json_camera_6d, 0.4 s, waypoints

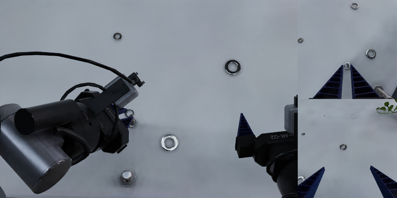R 226 28 791, -11 -62 77, 99 -11 6, 103. L -43 31 834, 49 -15 86, 61 76 -22, 18. Camera 893, 0 -28 -96
{"right": {"position": [0.226, 0.028, 0.791], "rotation": [-0.052, -0.775, -0.629, 0.992, -0.112, 0.056], "gripper": 0.103}, "left": {"position": [-0.043, 0.031, 0.834], "rotation": [0.623, -0.629, -0.466, 0.608, 0.763, -0.218], "gripper": 0.018}}

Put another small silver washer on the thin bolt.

{"right": {"position": [0.226, 0.028, 0.791], "rotation": [-0.052, -0.775, -0.629, 0.992, -0.112, 0.056], "gripper": 0.103}, "left": {"position": [-0.040, 0.034, 0.841], "rotation": [0.618, -0.629, -0.471, 0.609, 0.762, -0.219], "gripper": 0.000}}
